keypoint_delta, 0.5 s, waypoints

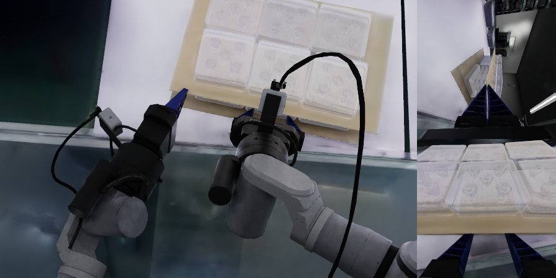R 120 1076 382, 17 64 75, 97 0 -22, 68. L -48 1028 407, 38 26 89, 10 -97 24, 5. Camera 1118, 0 96 30, 100 0 0

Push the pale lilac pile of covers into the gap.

R496498479504500499495500501 L500506500499505499501495501
